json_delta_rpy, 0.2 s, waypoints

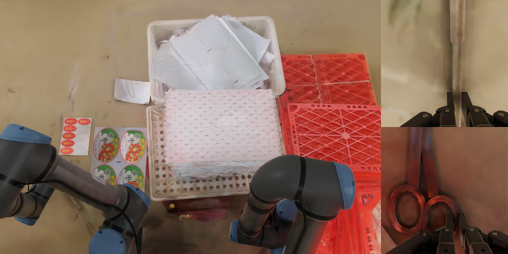R 280 -333 17, 3 -1 -100, 28 96 0, 10. L 202 612 22, 0 0 -100, -85 52 0, 12. Camera 49 -41 1588, 32 8 -94, 25 -97 0

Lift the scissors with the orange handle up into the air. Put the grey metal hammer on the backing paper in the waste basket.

{"right": {"position": {"x": -1.9, "y": 8.7, "z": 31.8}, "rotation": {"roll": 0.4, "pitch": -0.3, "yaw": 1.3}, "grip": 0.00}, "left": {"position": {"x": 9.1, "y": -4.3, "z": 30.2}, "rotation": {"roll": 0.0, "pitch": 0.0, "yaw": 1.2}, "grip": 0.00}}
